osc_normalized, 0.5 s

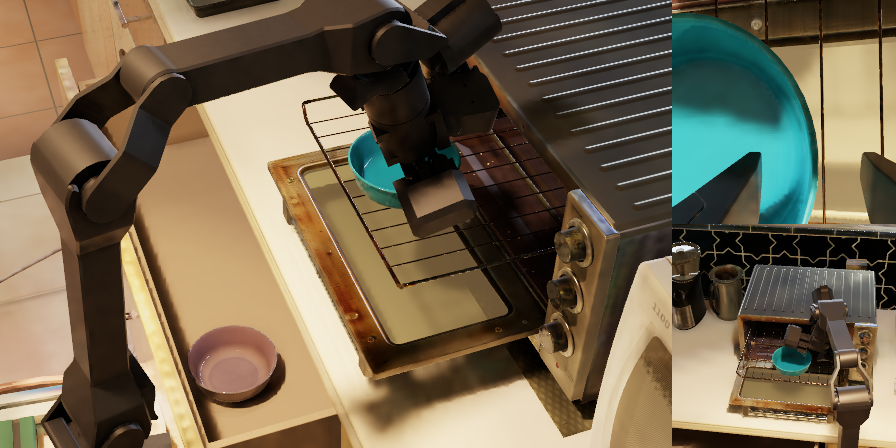R 349 155 203, 31 27 -91, 8 -96 -26, 33. Camera 73 -652 902, 17 73 -67, 97 -23 0

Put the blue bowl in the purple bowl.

[0.014, 0.017, -0.053, 0.011, -0.001, 0.013, 1.00]
